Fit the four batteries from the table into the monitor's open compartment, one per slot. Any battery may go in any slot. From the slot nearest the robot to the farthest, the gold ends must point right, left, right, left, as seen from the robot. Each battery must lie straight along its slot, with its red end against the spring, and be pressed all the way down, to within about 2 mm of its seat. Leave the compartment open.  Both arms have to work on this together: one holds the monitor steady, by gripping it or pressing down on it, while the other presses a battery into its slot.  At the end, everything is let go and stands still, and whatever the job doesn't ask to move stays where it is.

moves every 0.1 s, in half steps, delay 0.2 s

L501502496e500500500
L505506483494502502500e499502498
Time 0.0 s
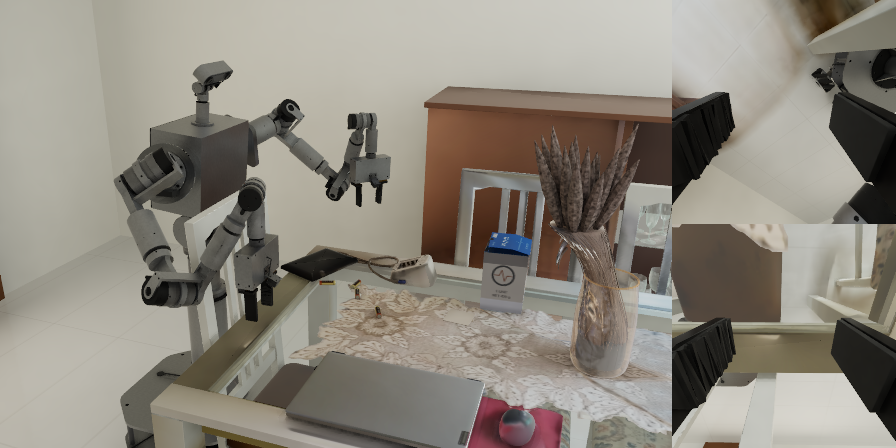C520 R454686594500600500466500406072e415667582 L529687806497600503411499454072e507670834

L505508468490508502500e497502497
L508512450485512501500e497504497
L508516435480514503500e496506495
L510518422475518503500e495506493
L510518411473520501500e495506491
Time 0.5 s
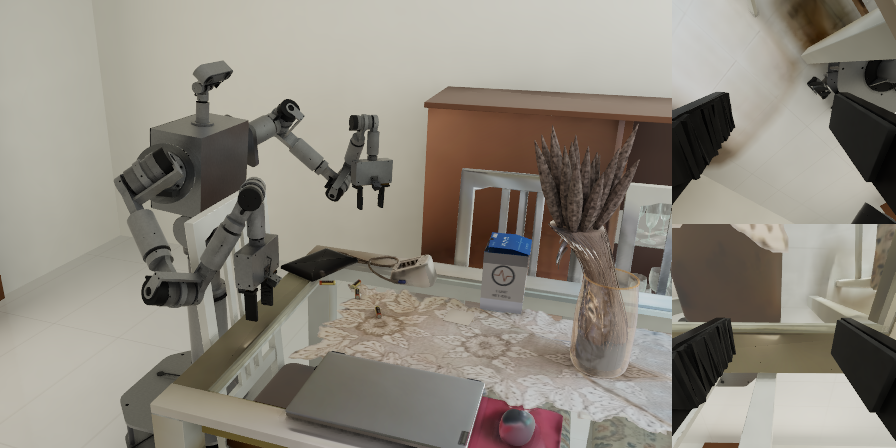C520 R454686594500600500466500406072e415667582 L530689797497600494408495462072e507671833

L511518402471520502500e494506489
L515516395468522499500e493508488
L515512388465522498500e493508488
L516508386464522496500e493508488
L520504384461520493500e491508488
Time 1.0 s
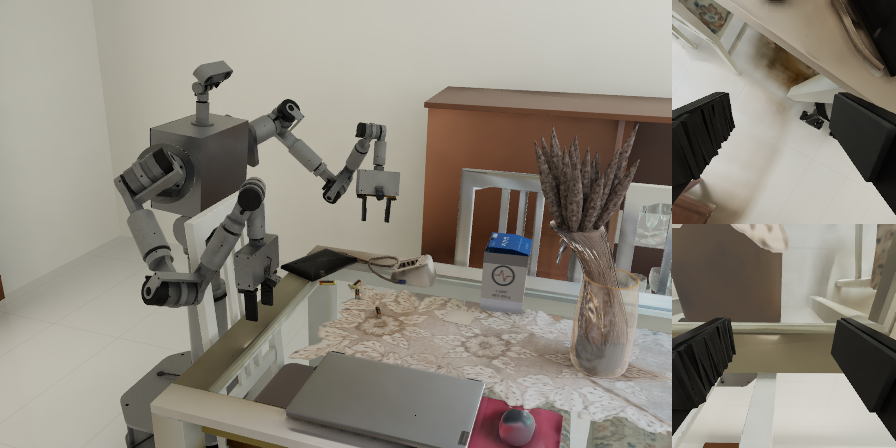C520 R454686594500600500466500406072e415667582 L533693770493594467402487486072e506672831

L522500386461516491500e491510488
L526498390462514488500e491510486
L532494395463512486500e491508486
L535492404464508483500e491508488
L539490409463506481500e490508489
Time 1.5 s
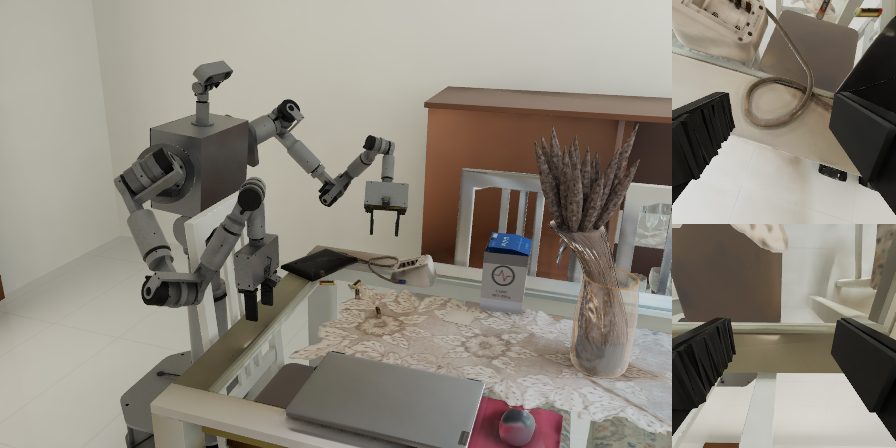C520 R454686594500600500466500406072e415667582 L539692738492576436400497509072e504675827

L543490419468502482500e491508486
L544492429472498481500e491508486
L546492439474496480500e490508489
L547494449476494481500e492506490
L546496458478492480500e492506490
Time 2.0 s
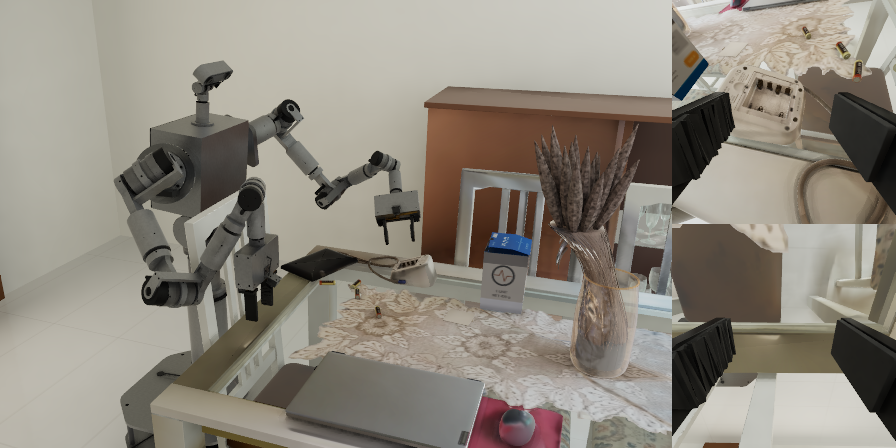C520 R454686594500600500466500406072e415667582 L550688715501553415403520511072e501677824

L543498467482492481500e492506490
L540500475488492485500e495504491
L536500481489492487500e497502492
L529500487491494488500e496504495
L521504494495494493500e496502495
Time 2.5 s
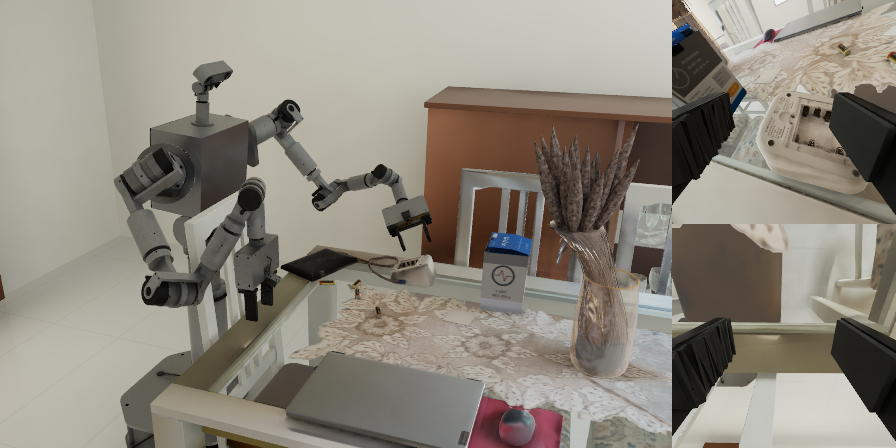C520 R454686594500600500466500406072e415667582 L561686705514535408407538500072e499678822

L514502497497496497500e497502499
L506504500e500500500
L505504502
L503504503
L503502503
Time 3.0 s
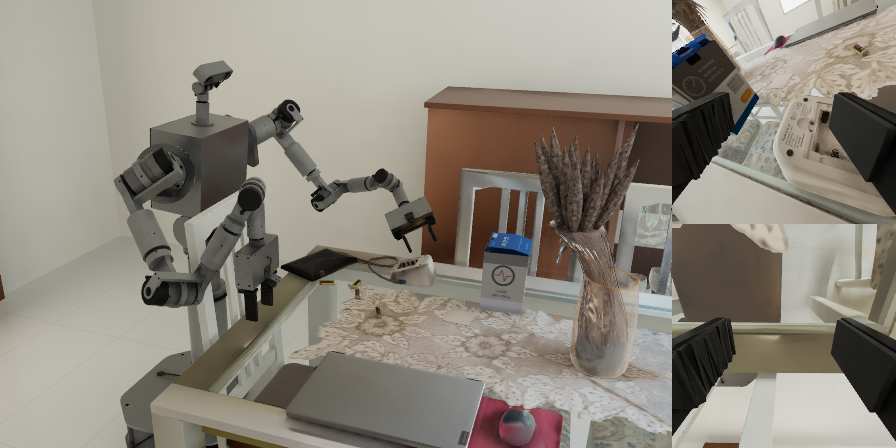C520 R454686594500600500466500406072e415667582 L564686703518531407410543496072e499678821

L504502501
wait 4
R499500496e497500497
R498504484497498499500e484496486
R496506465497494497500e466490472
R492506450494490496500e451484458
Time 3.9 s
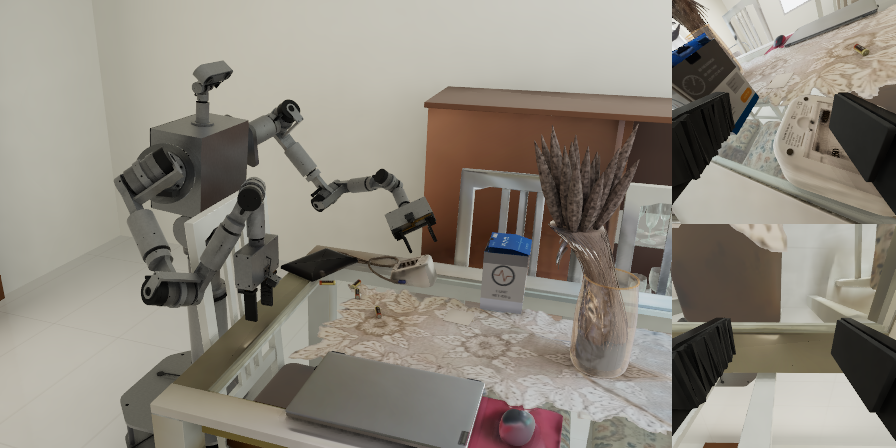C520 R454686593500600500466500406072e413667581 L564686703518531407410543496072e499678821

R489504436492488495500e437474450
R485502424490484495500e424462443
R481496420488482496500e415448437
R480488416487478494500e409432437
R480478416485474495500e406416441
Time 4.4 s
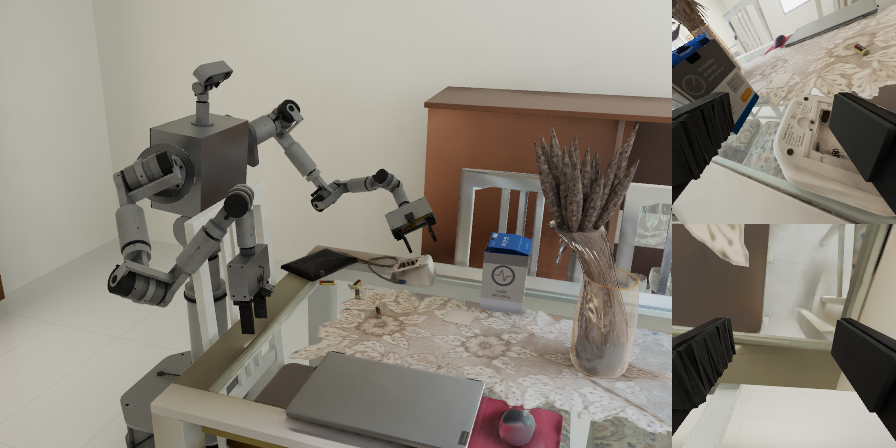C520 R452686575507599493480494402072e396656568 L564686703518531407410543496072e499678821

R482468421484470497500e412396445
R488460432484468497500e420378455
R497454446485464499500e434364464
R507450461484460502500e453352477
R520450480485458501500e473346491
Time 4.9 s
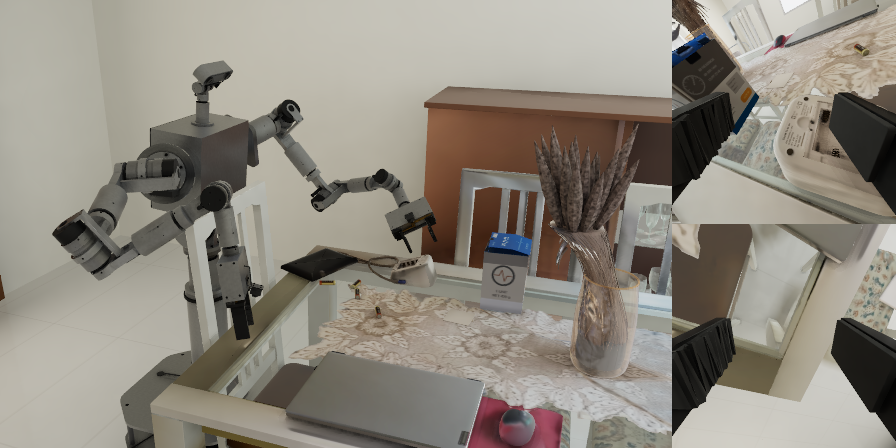C520 R450677557516597483511481402072e377629555 L564686703518531407410543496072e499678821

R532456501488458502500e497348503
R542464521489456506500e523348515
R552474538492456507500e547358525
R557492558496458508500e565372534
R563504569498458505500e579390542
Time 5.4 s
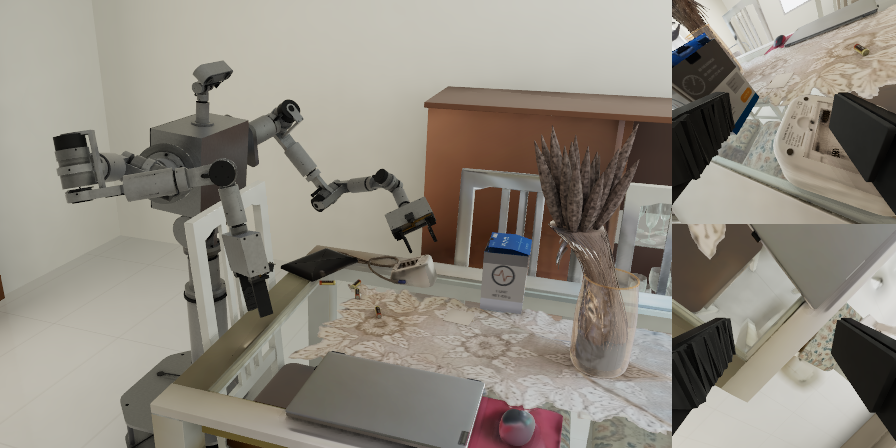C520 R460666559523596482546473415072e375594555 L564686703518531407410543496072e499678821

R563520579500460506500e589412546
R553532583501464508500e596434548
R549542589504466505500e594452549
R542550587505470507500e592468549
R535550579505476507500e587482545
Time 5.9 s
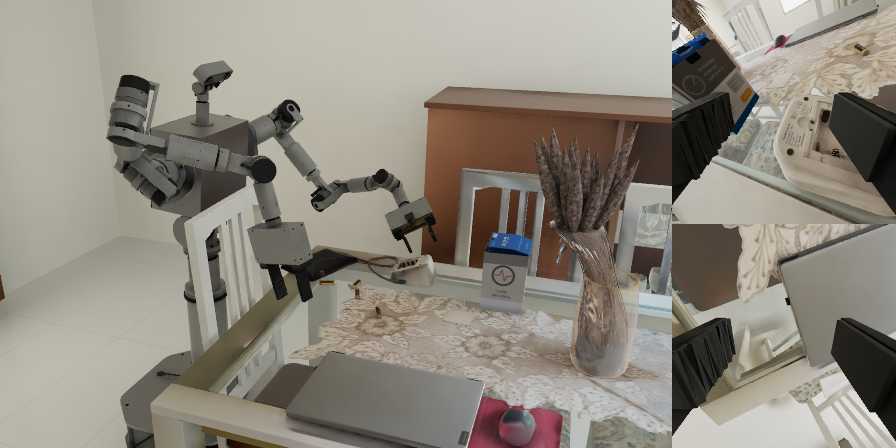C520 R479671583524597493577476441072e399569567 L564686703518531407410543496072e499678821

R525548568506480504500e571492538
R516542556505484502500e556498531
R511532541503490503500e543502525
R506518523501494502500e526502514
R501508508e510502505
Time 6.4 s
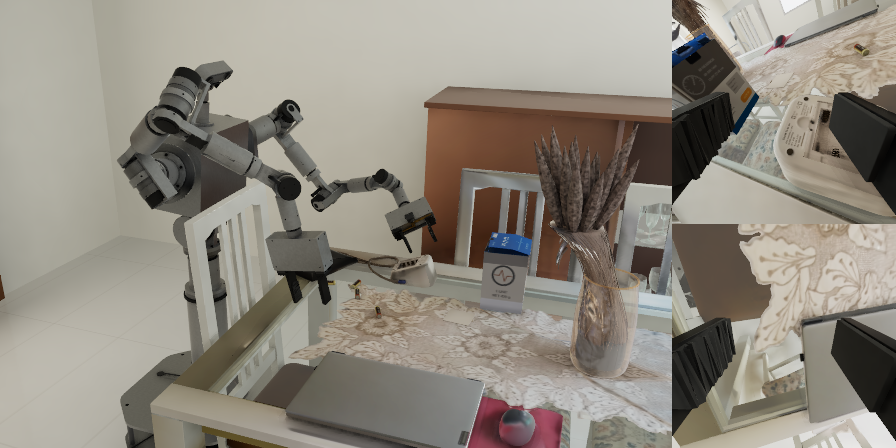C520 R485682600521598501587482454072e416565576 L564686703518531407410543496072e499678821

hold
hold
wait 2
R510498503e508502505
R540496515496498499500e533504520
R574494541493496498500e565510544
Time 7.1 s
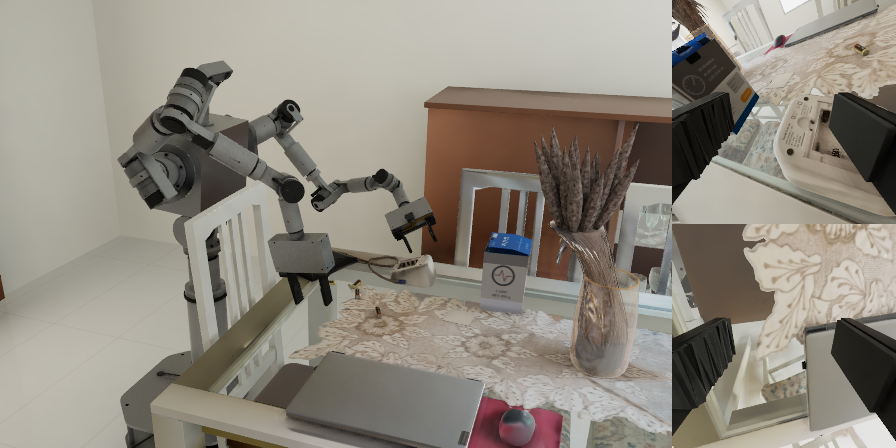C520 R486683602521598501587482455072e422566580 L564686703518531407410543496072e499678821

R599498575493494498500e590518565
R609510612496494499500e605534585
R605526653500494500500e611554600
R585544688506494504500e607574612
R555560710512496509500e594588617
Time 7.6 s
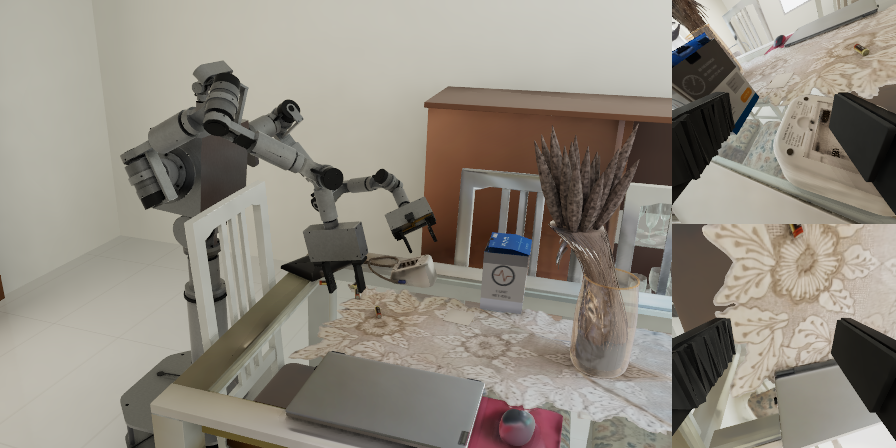C520 R512684626523597498589479459072e441574597 L564686703518531407410543496072e499678821

R525566714515500512500e574594616
R495568704518502515500e554596608
R477562677519504517500e535586591
R469550632514504514500e521568569
R477530578508502510500e509542542
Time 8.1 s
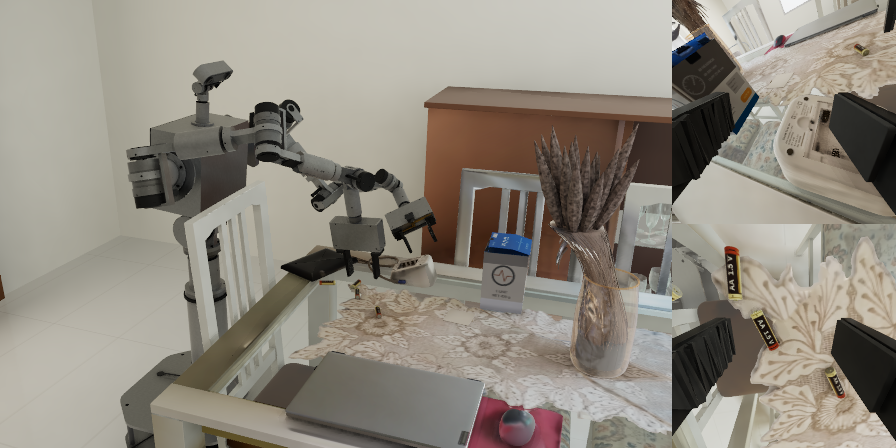C520 R518698674514599511590492457072e459593622 L564686703518531407410543496072e499678821

R489512529e504516516
R499502504
hold
hold
hold
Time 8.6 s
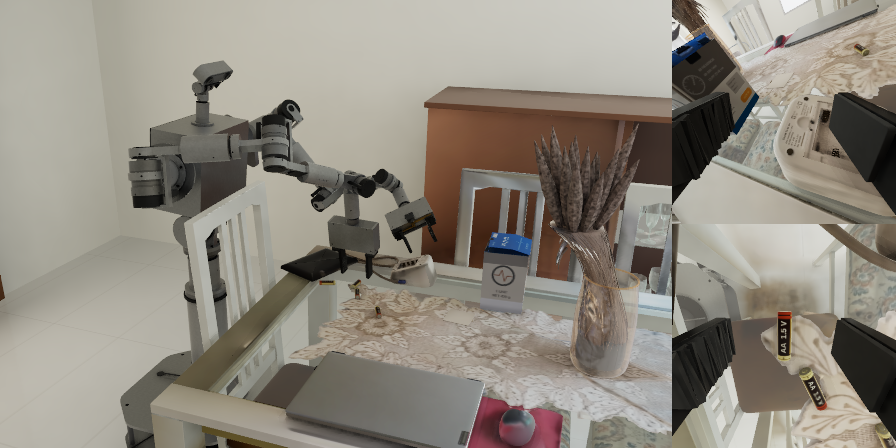C520 R515703688508599515589500455072e462602631 L564686703518531407410543496072e499678821

hold
R500504500500500500460 L503504503500500500460
R500508500500500500460 L508510504500500500460
R500508500500500500477 L507512502500500500460
R500508500500500500489 L507510502500500500464
R498508501 L507510502500500500485
R498508501 L507510502
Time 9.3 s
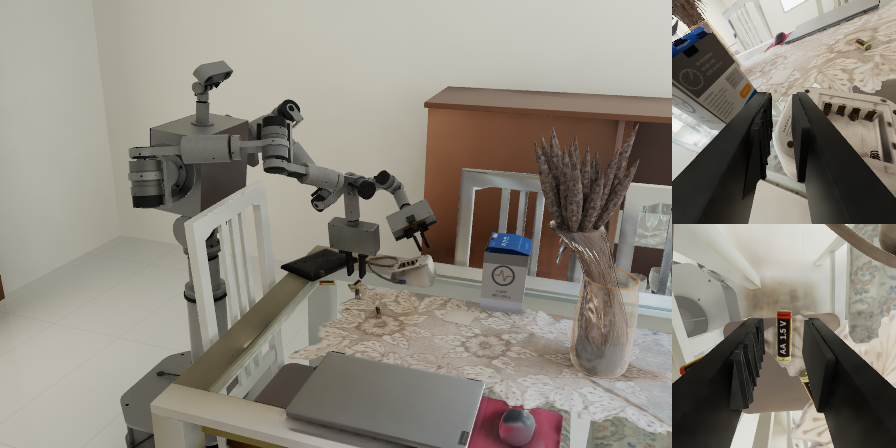C520 R515705688508598516589500455027e462603631 L565688704519531407410542496007e499678821

R500508500 L505508502
R500508500 L505508502
R500508500 L505508502
R500508500 L505506502
R500510500 L505506502
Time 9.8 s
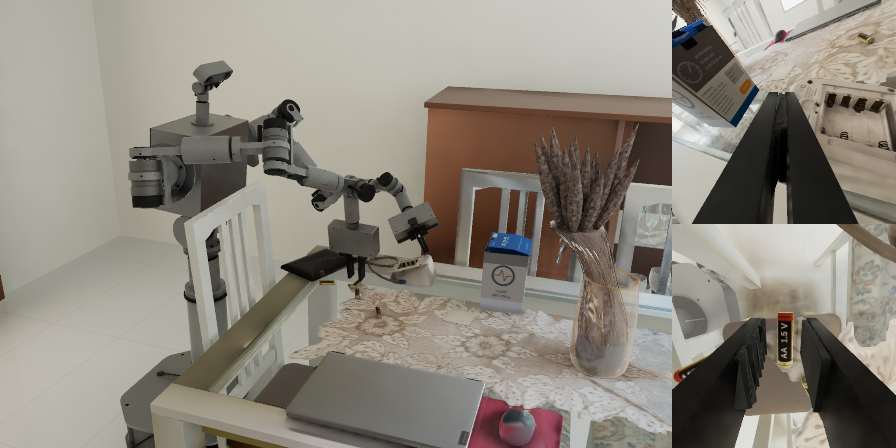C520 R515707688508598516589500455025e462604631 L567691704519531407410543496000e499678820

R500510500 L504506501
R500506500 L503504501
R501504502 L502502499
R501506502 L502504499
R500506500 L500504500
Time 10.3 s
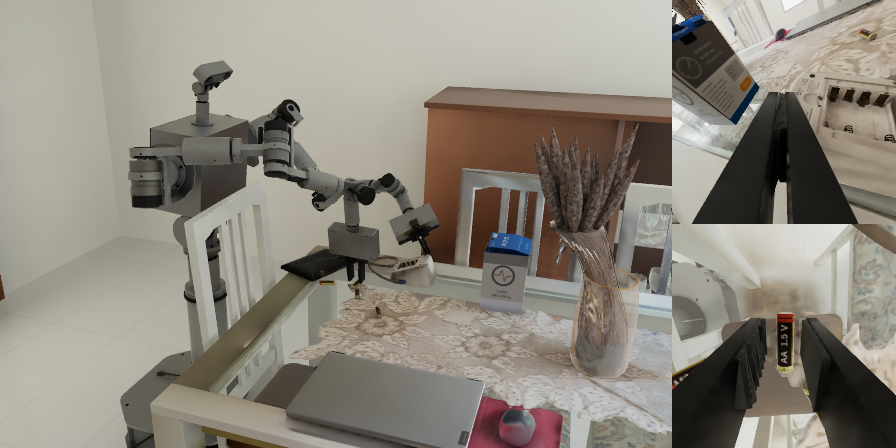C520 R515708688508598516589500455025e462605632 L568692705519531407410542496000e500678820

R500506500 L500504500
R500506500 L500506500
R500504500 L500504500
R500504500 L498504501
R501504502 L498504501
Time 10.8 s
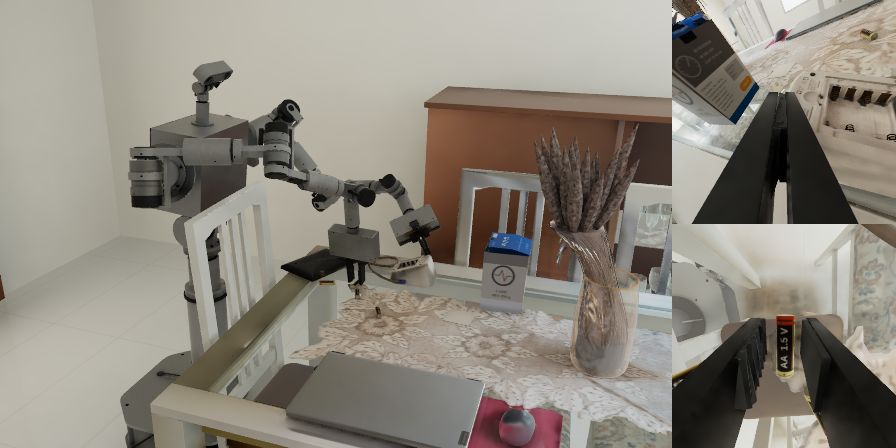C520 R515710689508598516589500455025e462606632 L568692704519531407409542496000e499678820

R501504502 L500504500
R500504500 L501504502
R500504500 L499504503
R500504500 L498504501
R500504500 L498504501
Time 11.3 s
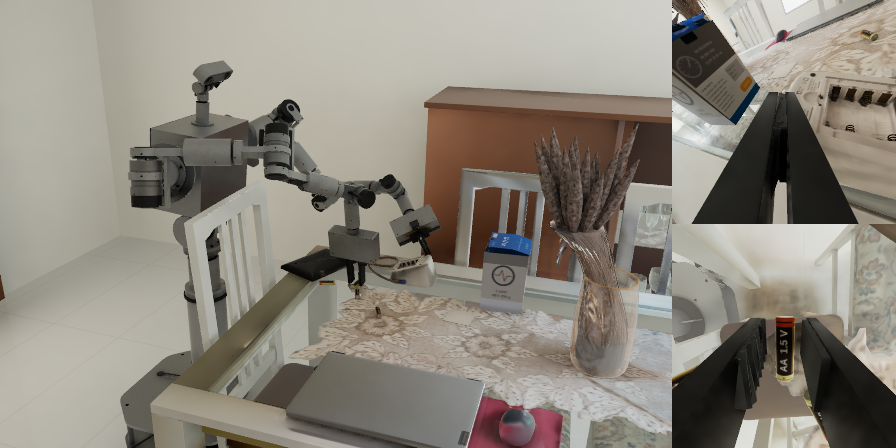C520 R515711689508598516589500455025e462607632 L568692704519530406410542495000e499678820

R501504502 L499506503
L499506503
R500502500 L498504501
R500504500 L499506503
R500504500 L499506503
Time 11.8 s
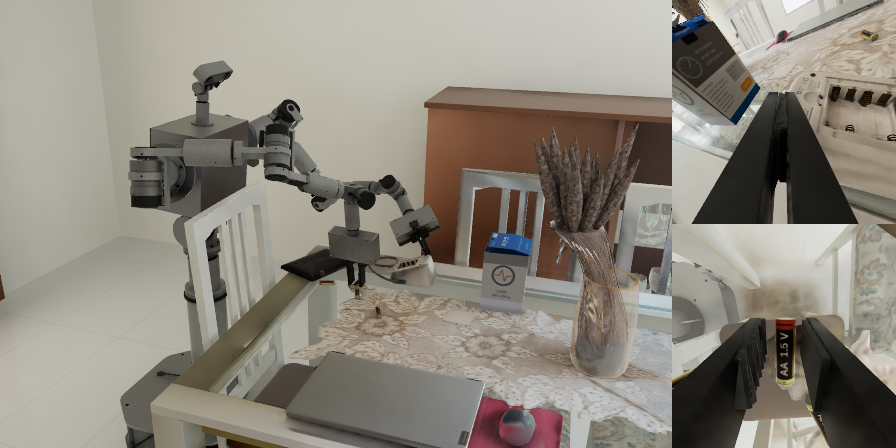C520 R515712689508598516589500455025e463608633 L568692704519529406410543495000e499678820

R500504500 L499506503
R500502500500502500483 L499506503
R500500500500502500483 L498506501
R502500499500500500495 L498506501
R500500500500500500495 L499506503
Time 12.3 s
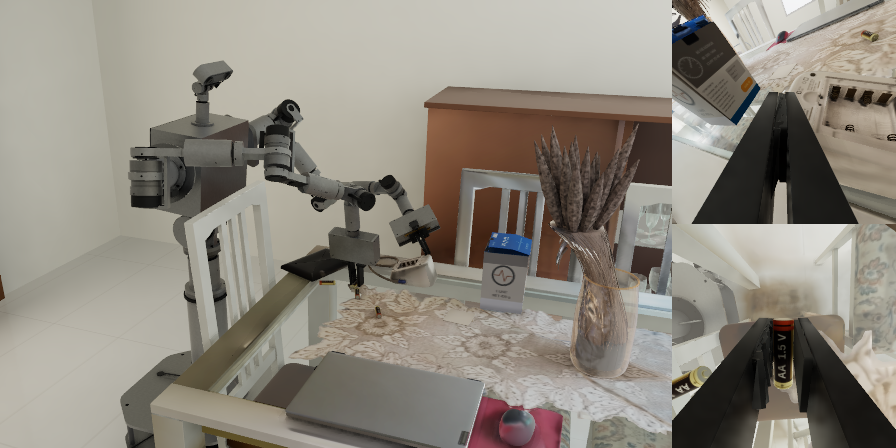C520 R515713689508598516589500454014e463608633 L568692704519529406410543495000e499679820

R500500500500500500495 L499506503
R500500500500500500504 L498506501
L499506503
L499504503
L499504503
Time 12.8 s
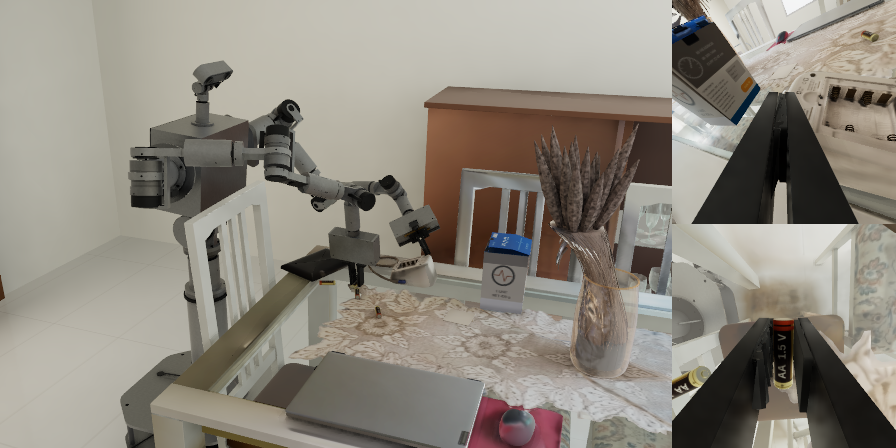C520 R515713689508598516589500454014e463608633 L568692704519529406410543495000e499679820

L498506501
R500488500 L498506501
R500476500 L501504502
R530458519501496485500 L501504502
R560446536502490470500 L499506503
R554452531500488464500 L498506501
R540464524500488464500 L500504500
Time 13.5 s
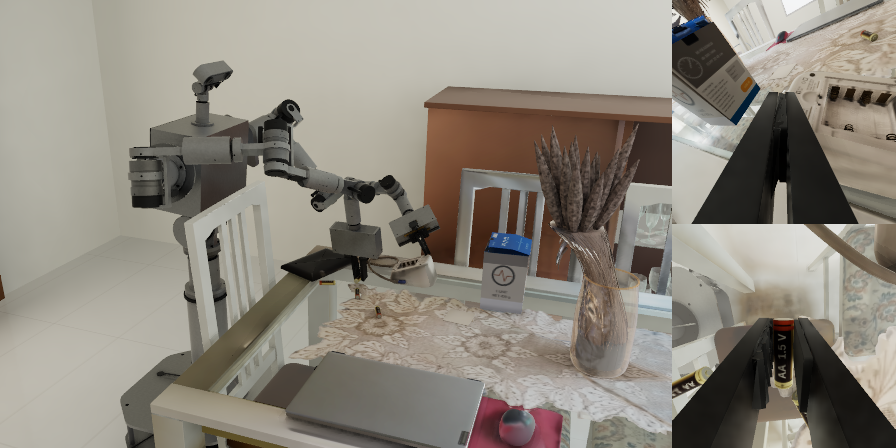C520 R522705693518597517590490457014e462603633 L568692705519529406410543495000e499679820

R519480512499492481500 L499504503
R501496502 L499506503
L498506501
L500504500
L501506502
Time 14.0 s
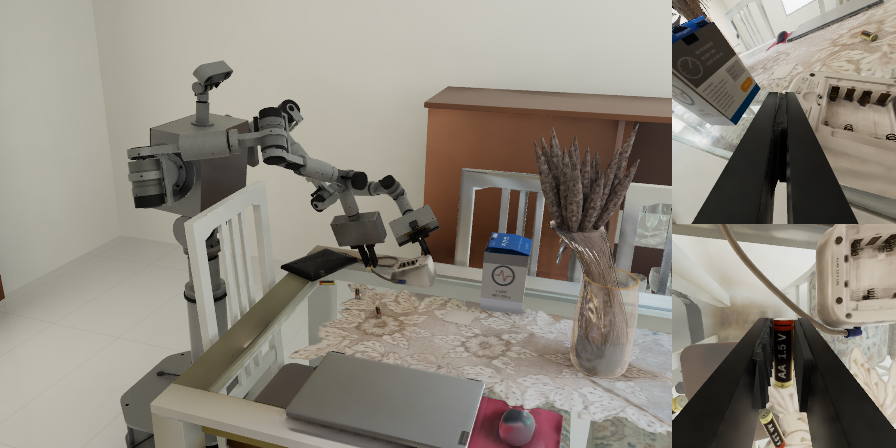C520 R526700696532593518590476462014e461598635 L568692705519529406410543495000e499679820

L499506503
L498506501
L498504501
L499504503
R525502516502498493500e500510513 L499506503
R585500552508490474500e503532544 L500506500
R620494578511486460500e502546563 L500504500
R593490562507488466500e499540551 L499504503
R536496528503494486500e499518522 L499506503
R501504504 L500506500
L498504501
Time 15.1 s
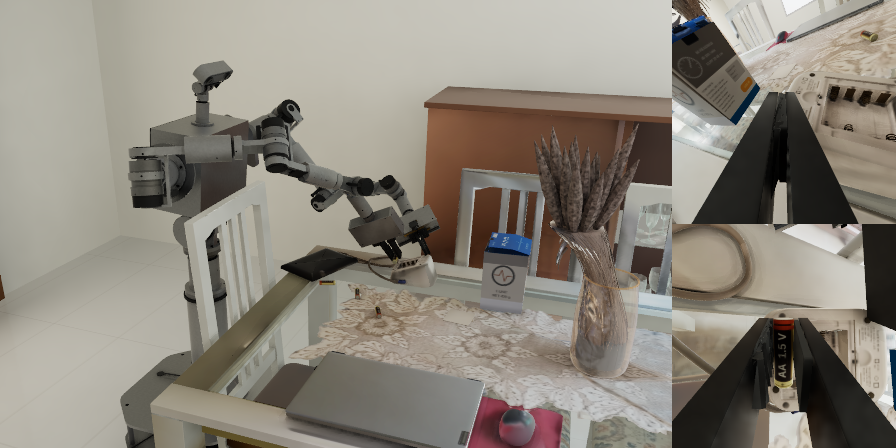C520 R546698709551582527585458468014e462605644 L568692705519529406410543495000e499679820

L499504503
L499506503
L498506501
L500504500
L501506502
L498506501
L498504501
L498504501
R503500497 L499506503
R506500494 L499506503
R505500492 L500504500
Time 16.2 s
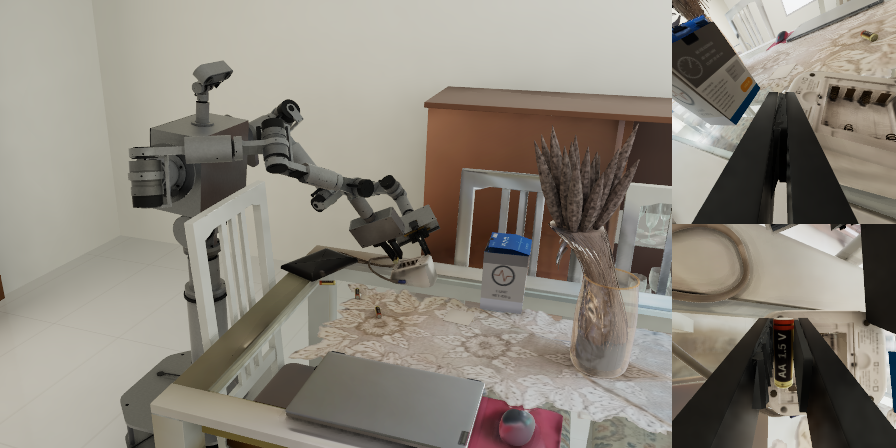C520 R547699709551581527585457468014e462606645 L568692705519529406410543495000e499679820

R504502492 L500504500
R504502492 L499504503
R504500494500502500500 L499506503
R505500496 L500506500
R503500497 L498504501
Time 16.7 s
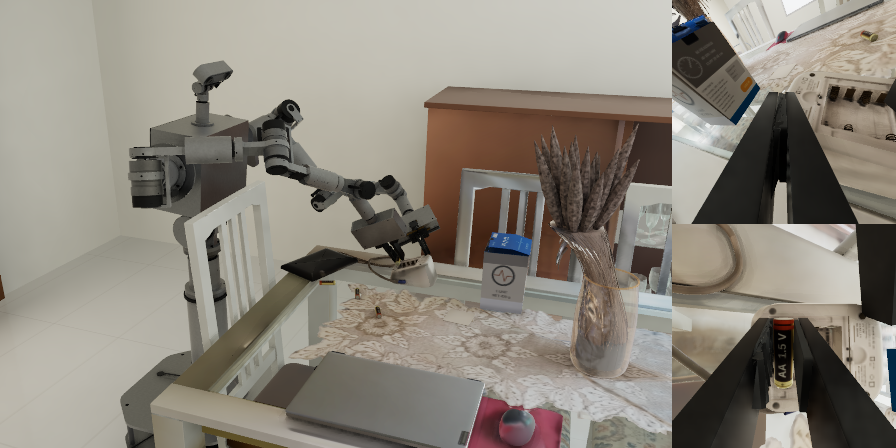C520 R548699707552581527584457467014e462606643 L568692705519529406410543495000e499679820

R502502495 L499504503
R503500497 L501506502
R501502497 L500506500
R499504498 L498504501
R499504498 L498504501
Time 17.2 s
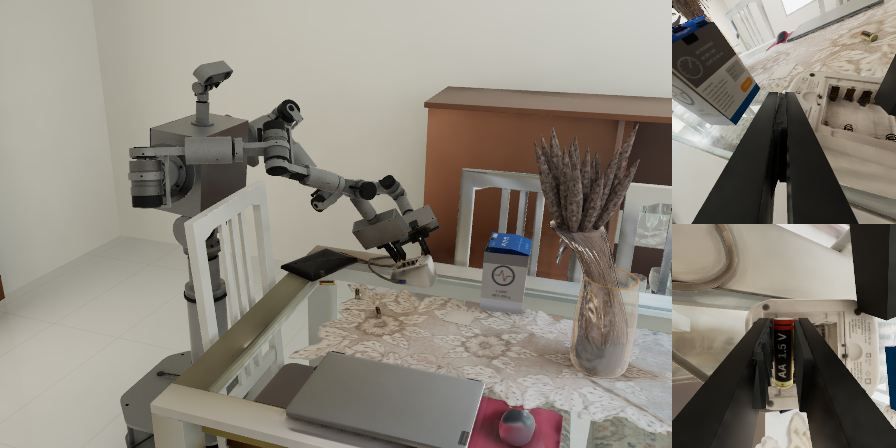C520 R549699706552581527584457467014e462607643 L568692705519529406410543495000e499679820

R501504497 L499506503
R501504497 L499506503
R499504498 L500504500
R499504498 L500504500
L499504503
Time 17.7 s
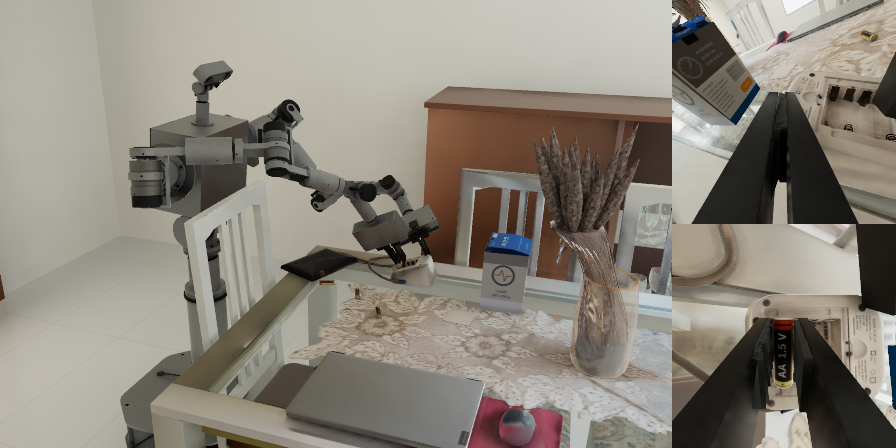C520 R549700705552581527584457467014e462608643 L568692705519529406410543495000e499679820

R499502498 L499504503
R501502497 L498506501
Re502510493 L498506501
L501506502
L501506502
L498504501
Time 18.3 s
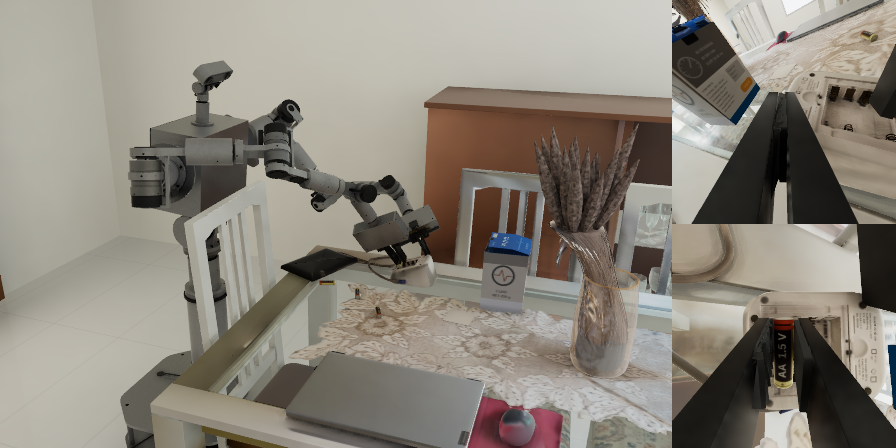C520 R550700705552581527584457467014e462609642 L568692705519529406410543495000e499679820

L498504501
L498504501
L499506503
L501506502
R497502499 L500504500
R495502498 L498504501
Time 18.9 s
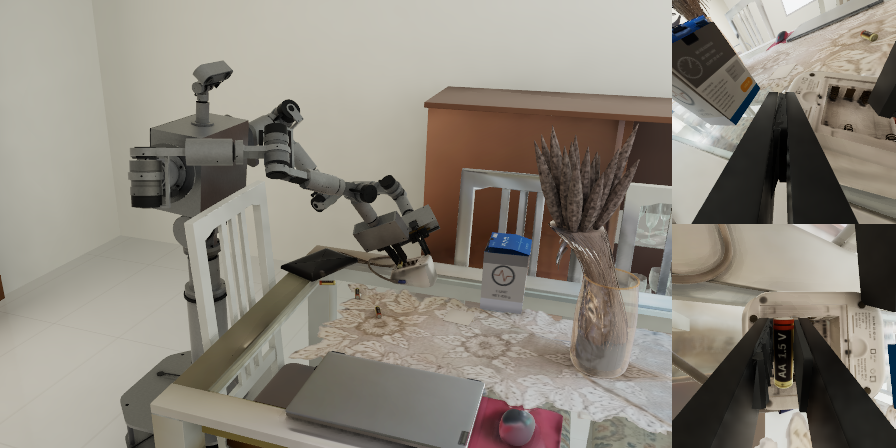C520 R550700705552581527584457467014e462609642 L568692705519529406410543495000e499679820

R497502497 L499506503
L499506503
R499500498498502501514 L498504501
R499500498500502500506 L500504500
L500506500
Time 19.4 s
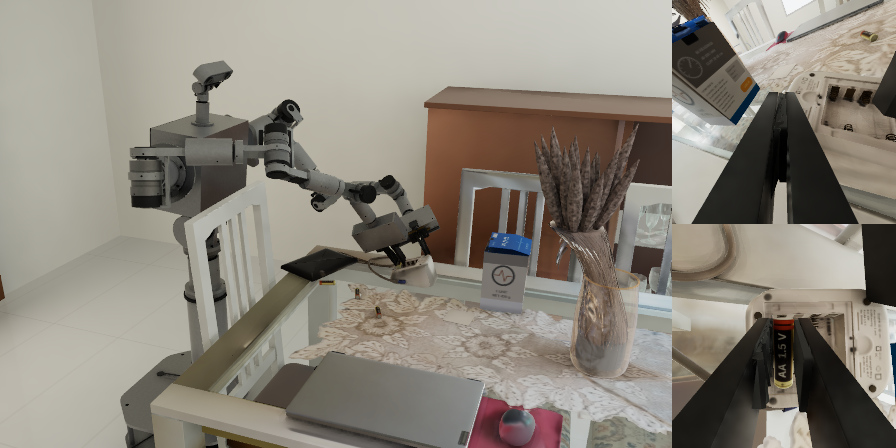C520 R549701704552582526584458466023e462608641 L568692705519529406410543495000e499679820

L499506503
L499504503
L500504500
L498506501
R499496504 L499506503
R501492508 L498506501
R503492508498498501500 L498504501
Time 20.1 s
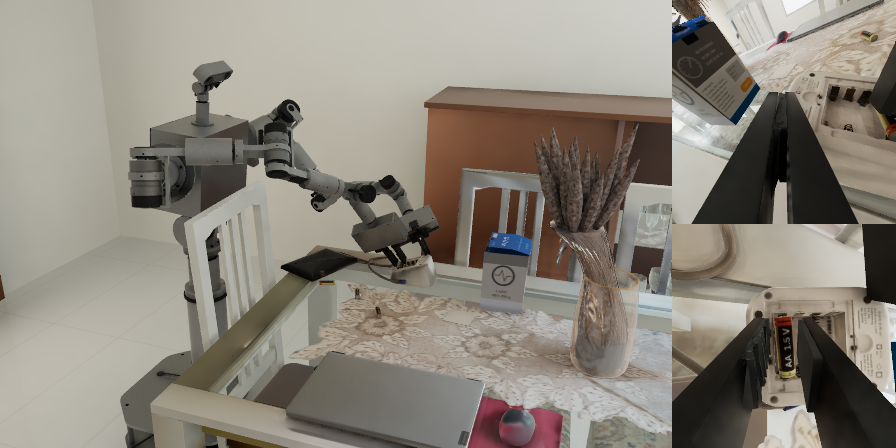C520 R549701704552581527584458466020e462608641 L568692705519529406410543495000e499679820

R502496506 L501504502
R502498506 L501506502
R501498504 L498506501
R501498504 L498504501
R502498506500498500500 L499504503
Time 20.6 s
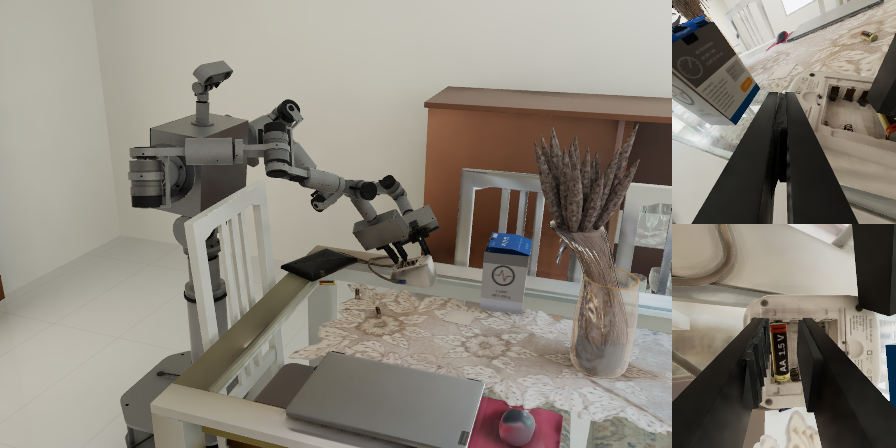C520 R549699706552582526584457467020e462608643 L568692705519529406410542495000e499679820

R502498506 L499506503
R501500504500498500500 L500506500
R501500504 L500504500
R501498504 L499504503
R502498506498498501500 L499506503
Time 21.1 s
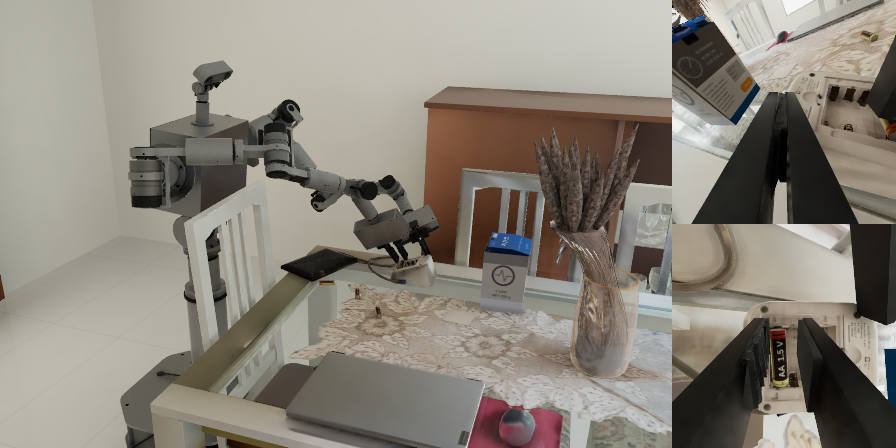C520 R550699707551582527585457469020e462609644 L568692705519529406410543495000e499679820

R501498504 L498506501
L498504501
Re502506493 L501504502
Re502508493 L501506502
L498506501
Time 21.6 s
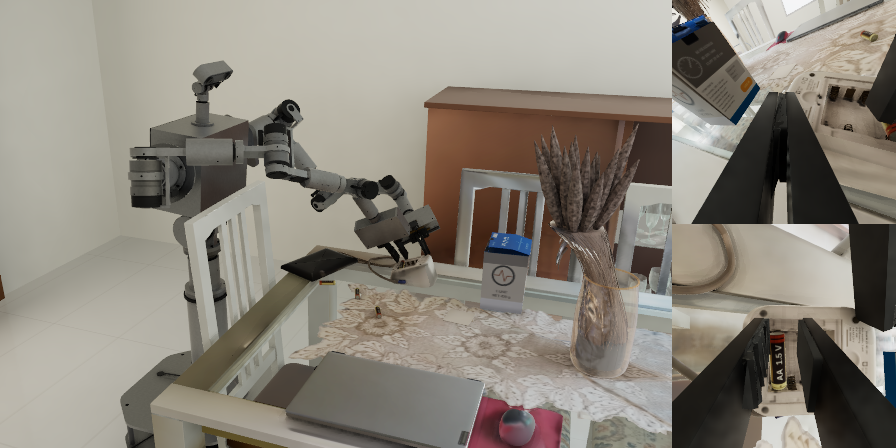C520 R550698708551582527585457470020e462610644 L568692705519529406410543495000e499679820

L498504501
L501504502
L501506502
L498506501
L498504501
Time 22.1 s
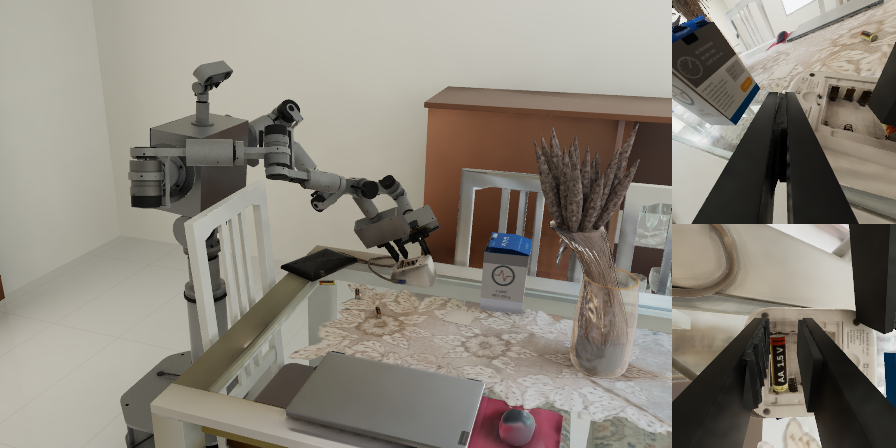C520 R550698708551582527585457470020e462610644 L568692705519529406410542495000e499679820

L499504503
R500502500500500500480 L499506503
R502502499500500500480 L500506500
R501502497 L500504500
R499504498 L499504503
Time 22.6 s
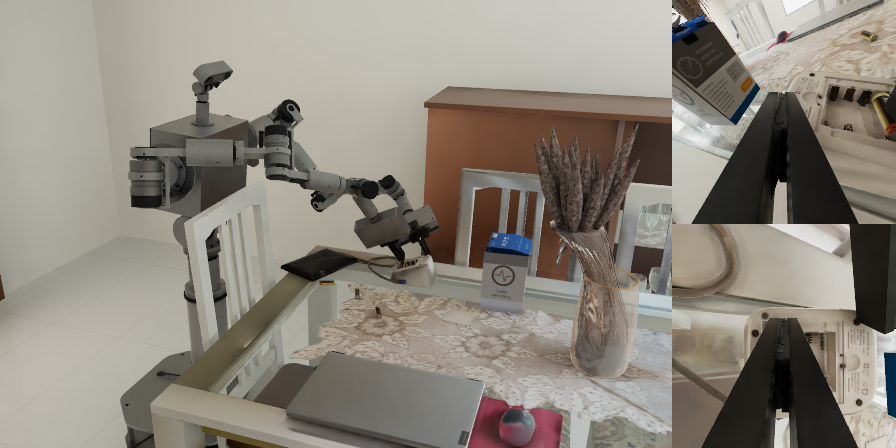C520 R550699708551582527585457470000e462611644 L568692705519529406410543495000e499679820

R499506498 L499506503
R501506496 L498506501
R501504496 L500504500
R501504497 L501504502
R501506497 L499506503
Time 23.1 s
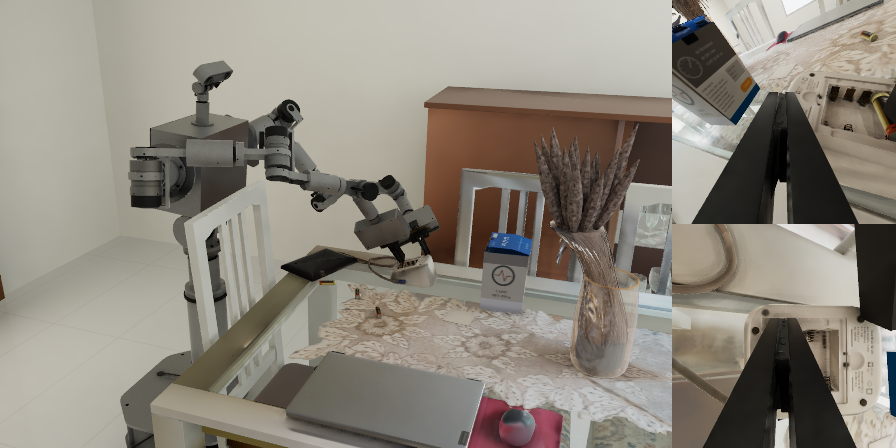C520 R550700707550582527585458469000e462611644 L568692705519529406410543495000e499679820

R501506496 L498506501
R501506496 L500504500
R501506497 L499504503
R501506497 L499506503
R501506496 L500506500
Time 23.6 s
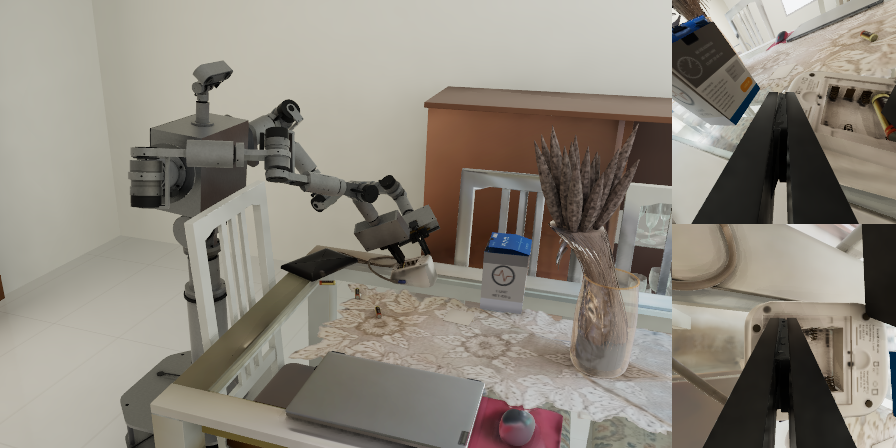C520 R550701707550582527585458470000e462612643 L568692705519529406410543495000e499679820

R501504496 L498504501
R501504496 L498504501
R501504496 L501506502
R501506496 L501504502
R501506497 L498504501
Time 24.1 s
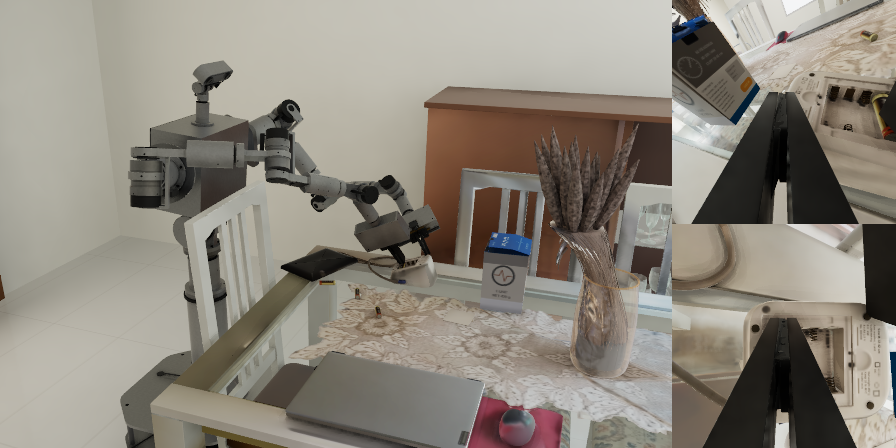C520 R550701707551582528585458469000e462612643 L568692705519529406410543495000e499679820

R501504496 L498506501
R501504496e501510491 L501506502
R501504497e501510491 L501504502
R501504497 L498504501
R501504497 L498506501
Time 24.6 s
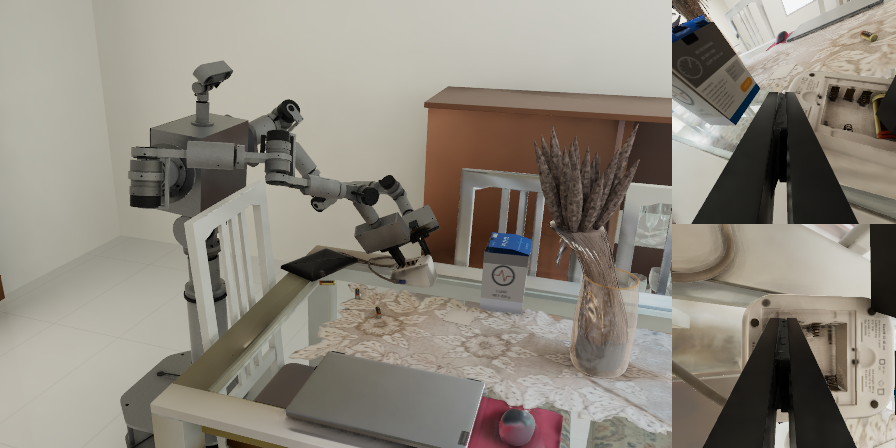C520 R550702706550582527585458470000e462614642 L568692705519529406410542495000e499679820

R501504497 L499506503
R500500500 L499504503
L500504500
R499500498 L500506500
R499498498 L499506503
L499504503
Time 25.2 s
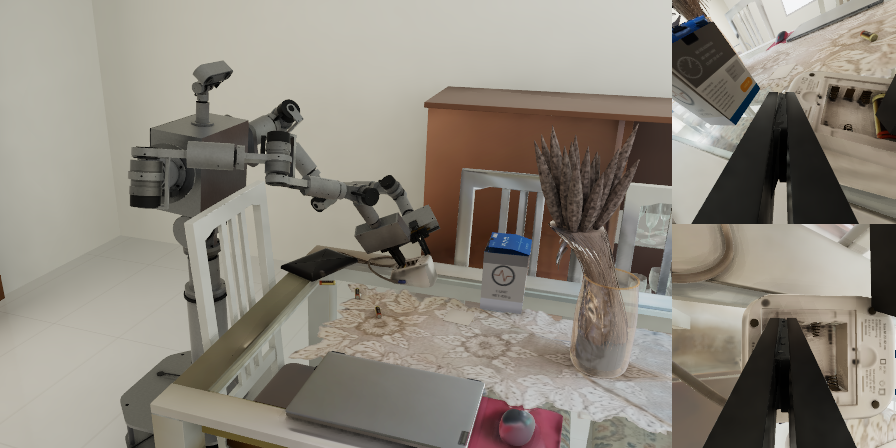C520 R550702706550582528585458470000e462614642 L568692705519529406410543495000e499679820

R496490499 L500504500
R492480501 L500506500
R460454502500500500533 L499506503
R430436500500500500533 L499504503
R438438495499498498513 L498504501
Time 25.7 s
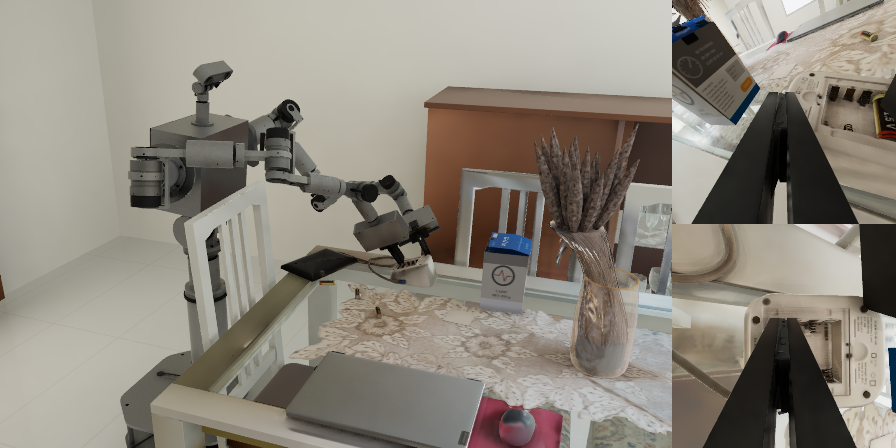C520 R548699705550582527585458469010e462610640 L568692705519529406410542495000e499679820

R454452496 L498506501
R478476497 L501504502
R496492499 L501504502
L498506501
L498504501
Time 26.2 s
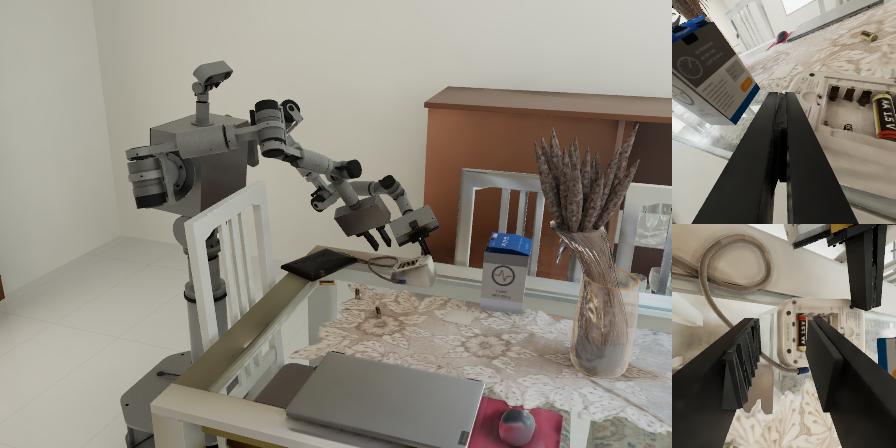C520 R535688705550582527585458469033e460593633 L568692705519529406410543495000e499679820

L501504502
L501506502
L498506501
L498504501
R498500501e501500502 L499504503
R494504502501504502500e499498503 L499506503
R487506500504508505500e499498503 L500506500
R481508501505510507500e498496501 L500504500
R477510500505514509500e499496503 L499504503
R472512499505518509500e499496504 L499504503
R468514499506520511500e499494504 L500506500
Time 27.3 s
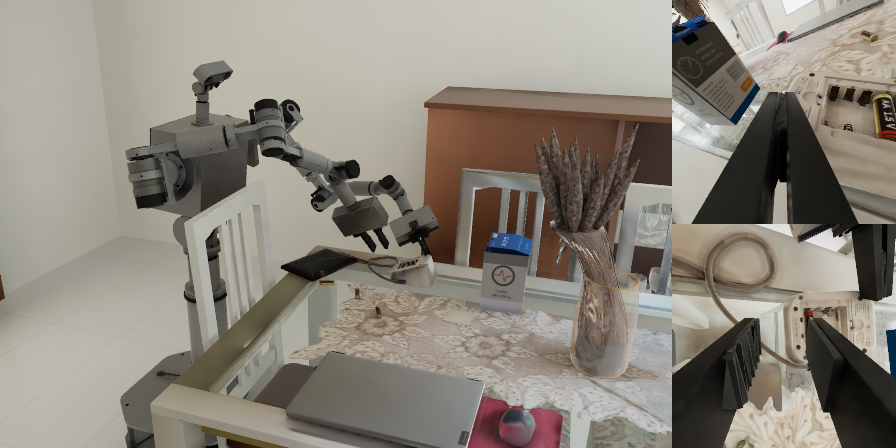C520 R533689705549583526585462462033e460592634 L568692705519529406410543495000e499679820

R463516498509522512500e497492503 L500506500
R461518497509524512500e497492503 L499504503
R457518494507526512500e498492505 L499504503
R455518493507528514500e498492505 L498506501
R454518491507530512500e497492503 L498506501
